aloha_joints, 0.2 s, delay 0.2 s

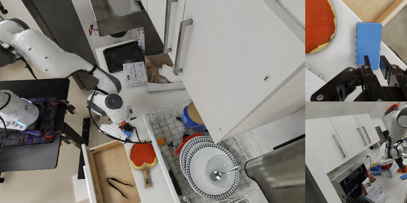R joints 19 33 -33 -115 28 141 -92, 580 -141 87, 0 1 -100, -86 52 0, 22. Camera 706 -511 1120, 4 45 -89, 100 -8 0
[0.328, 0.573, -0.583, -2.012, 0.482, 2.455, -1.610, 0.25]

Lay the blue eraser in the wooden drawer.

[0.292, 0.631, -0.546, -1.996, 0.521, 2.495, -1.626, 0.74]
